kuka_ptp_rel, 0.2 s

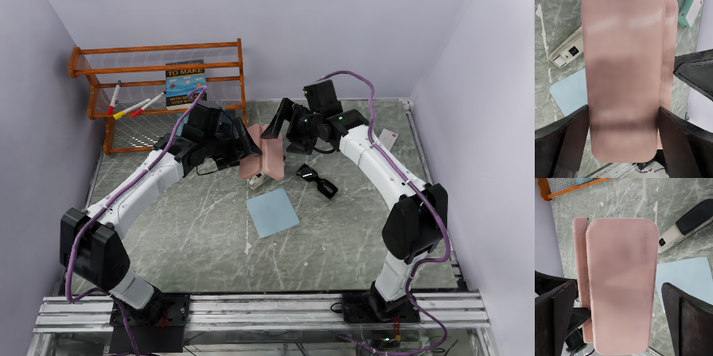R joints 25 104 96 -37 -18 43, 404 -38 232, 49 55 -68, -1 -77 -64, 84. L joints -27 93 80 -30 12 -46, 360 46 225, 54 -52 -66, 1 -78 63, 70. Camera -135 4 952, 50 -1 -86, -1 -100 1

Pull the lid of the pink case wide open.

R: PTP_REL {A1 -1.41, A2 -0.26, A3 3.32, A4 -4.72, A5 -0.95, A6 -1.93}
R: GRIP(82.5)
L: PTP_REL {A1 0.51, A2 -0.50, A3 -1.84, A4 2.06, A5 1.28, A6 -0.98}
L: GRIP(28.4)
